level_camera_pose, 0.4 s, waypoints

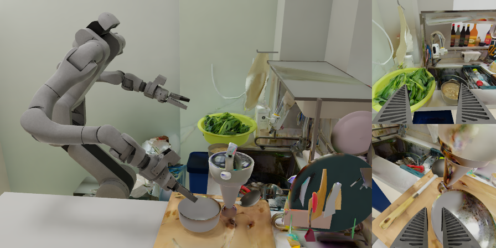R 21 696 1103, 69 70 19, 37 -11 -92, 35. L 3 520 1752, 93 35 -10, -12 2 -99, 119. Camera 796, 0 34 94, 100 0 0
R505674526569570519537489408035 L501630688593535490488502401119

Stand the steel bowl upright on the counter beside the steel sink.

R506677526569570519537488408036
